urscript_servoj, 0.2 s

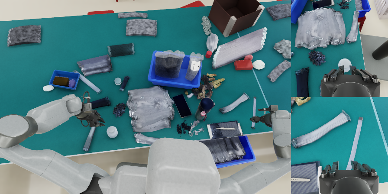R joints 36 31 -126 48 105 -22 -31, 546 -643 52, 35 3 -93, 12 -99 1, 39. L joints 90 37 -25 -110 -59 1 38, 363 301 200, 7 -42 -91, -99 -17 0, 20. Camera -41 44 1384, 45 3 -89, 10 -100 2
servoj([0.6210, 0.5432, -2.2055, 0.8306, 1.8251, -0.3843, -0.5338]) # right
rq_move(142) # right
servoj([1.5732, 0.6426, -0.4330, -1.9125, -1.0244, 0.0245, 0.6639]) # left
rq_move(199) # left

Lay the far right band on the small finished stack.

servoj([0.5810, 0.5577, -2.1707, 0.7989, 1.8982, -0.4175, -0.4884]) # right
